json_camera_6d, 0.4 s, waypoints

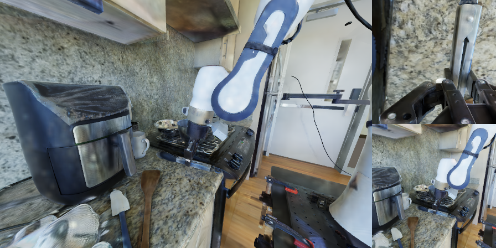R 12 147 488, -20 93 31, -34 24 -91, 23. Camera 334, 1 -97 -25
{"arm": {"position": [0.012, 0.147, 0.488], "rotation": [0.921, 0.285, -0.265, -0.336, 0.237, -0.912], "gripper": 0.023}}

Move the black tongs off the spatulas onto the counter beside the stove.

{"arm": {"position": [0.000, 0.164, 0.531], "rotation": [0.911, 0.283, -0.299, -0.367, 0.232, -0.901], "gripper": 0.000}}
